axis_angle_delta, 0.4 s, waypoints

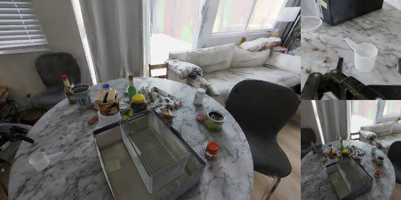R 277 77 64, 39 -85 -36, -91 -42 0, 83. Camera 298 -462 504, 67 46 -58, 57 -82 1

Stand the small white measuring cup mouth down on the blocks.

position: 1.9 -4.2 -4.6; rotation: -0.71 0.43 0.55 0.1; gripper: 8.4
